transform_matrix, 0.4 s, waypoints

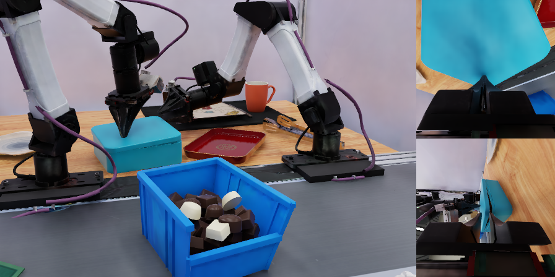R 277 40 83, -19 97 -16, 19 -13 -97, 22. L 134 148 82, 13 -10 -99, -64 -77 0, 0. Camera -860 203 354, 93 -24 -29, -25 -97 0
right matrix: 0.962 0.194 -0.193 0.277 0.220 -0.127 0.967 0.040 0.163 -0.973 -0.165 0.083; gripper: 0.022
left matrix: 0.759 -0.638 0.129 0.134 -0.629 -0.770 -0.105 0.148 0.166 -0.002 -0.986 0.082; gripper: 0.000

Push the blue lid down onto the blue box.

right matrix: 0.959 0.192 -0.210 0.289 0.236 -0.123 0.964 0.027 0.159 -0.974 -0.163 0.084
left matrix: 0.759 -0.640 0.125 0.133 -0.632 -0.769 -0.099 0.149 0.159 -0.003 -0.987 0.079
